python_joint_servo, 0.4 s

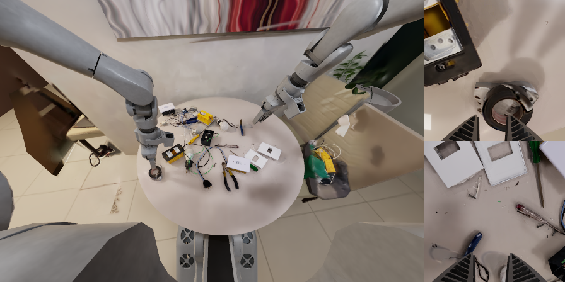R joints 91 -48 -154 -108 -52 44 6, 518 -214 210, 25 22 -94, -46 88 8, 33. L joints -77 39 154 -124 -85 60 -10, 339 327 81, -10 25 -96, -95 -31 2, 27. Base. Head 0 51. Camera 46 25 625, 63 0 -78, 0 -100 -1
right.servo_j([1.597, -0.841, -2.680, -1.878, -0.900, 0.776, 0.100])
right.gripper.move(0.033)
left.servo_j([-1.349, 0.676, 2.682, -2.164, -1.488, 1.040, -0.166])
left.gripper.move(0.027)
base.move(0.000, 0.000, 0.000)
head.move(0.000, 0.891)

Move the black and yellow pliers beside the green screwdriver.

right.gripper.move(0.035)
left.servo_j([-1.492, 0.599, 2.650, -2.231, -1.247, 0.927, -0.507])
left.gripper.move(0.029)
